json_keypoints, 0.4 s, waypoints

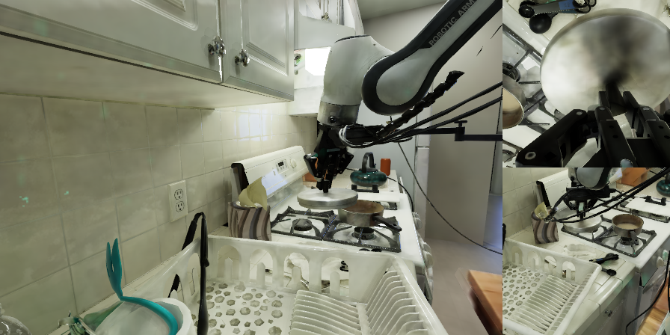R 490 -122 222, 20 -22 -95, 70 71 -2, 22. Camera 366 525 373, 46 -87 -16, -89 -46 -4
{"arm": {"points": [466.4, -94.7, 336.0, 475.4, -136.6, 222.0, 504.9, -106.8, 221.0]}}

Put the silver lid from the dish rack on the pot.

{"arm": {"points": [466.7, -229.8, 325.6, 485.5, -270.5, 213.9, 501.6, -258.5, 214.0]}}
